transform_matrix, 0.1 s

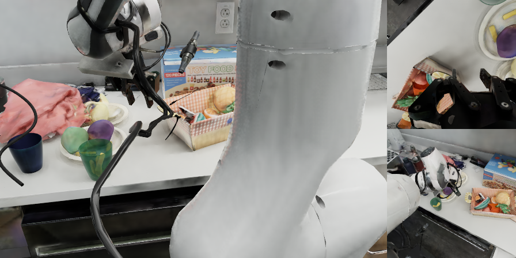R 573 169 343, 22 -17 -96, 50 86 -4, 51. Camera -262 130 727, 86 -10 -49, -12 -99 0
matrix: -0.836 0.504 0.215 0.573 0.477 0.863 -0.167 0.169 -0.270 -0.037 -0.962 0.343; gripper: 0.051

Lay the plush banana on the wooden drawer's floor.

matrix: -0.880 0.429 0.203 0.607 0.405 0.902 -0.148 0.201 -0.246 -0.048 -0.968 0.345; gripper: 0.055
